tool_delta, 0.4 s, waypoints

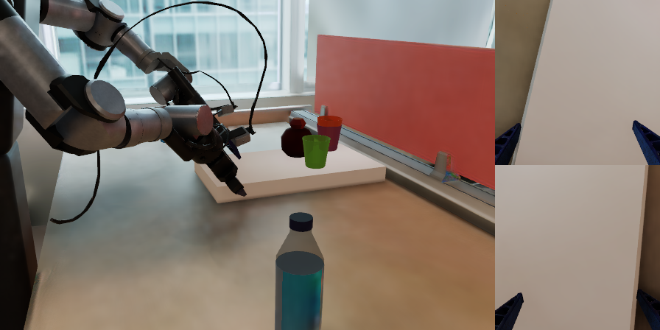R -37 426 1189, 43 66 61, 50 39 -77, 103. L -53 422 1379, 63 78 0, 47 -37 -80, 103. Camera 467, 0 31 95, 100 1 0

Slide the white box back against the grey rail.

R514491510505500498499 L511517512499501497499
